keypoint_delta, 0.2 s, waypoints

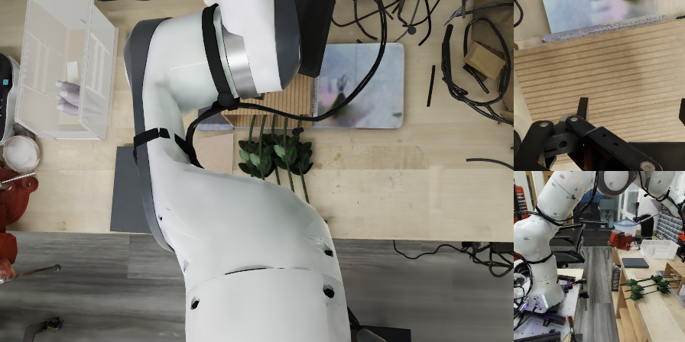R -82 690 266, 2 100 1, -23 1 -97, 86. Camera 865, -15 98 12, 99 15 0

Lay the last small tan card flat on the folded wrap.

R452481431537497484470502523
